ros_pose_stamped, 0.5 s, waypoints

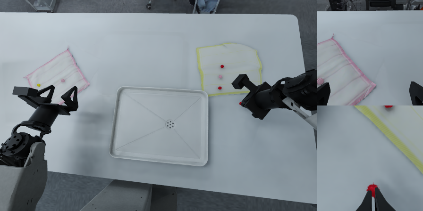R 443 -424 58, 7 8 -99, 79 -61 0, 4. L 441 248 125, 93 0 -37, -1 -100 -2, 89. Camera 323 -145 541, 19 8 -98, 8 -99 -7
right_pose: {position: {x: 0.4428, y: -0.4242, z: 0.0575}, orientation: {x: -0.897, y: -0.438, z: -0.049, w: 0.021}}
right_gripper: {position: 0.0035}
left_pose: {position: {x: 0.4406, y: 0.2477, z: 0.1255}, orientation: {x: -0.828, y: 0.008, z: -0.561, w: 0.007}}
left_gripper: {position: 0.0892}

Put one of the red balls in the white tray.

right_pose: {position: {x: 0.4129, y: -0.2634, z: 0.0684}, orientation: {x: -0.892, y: -0.433, z: -0.118, w: 0.060}}
right_gripper: {position: 0.0000}
left_pose: {position: {x: 0.4412, y: 0.2467, z: 0.1277}, orientation: {x: -0.828, y: 0.008, z: -0.561, w: 0.007}}
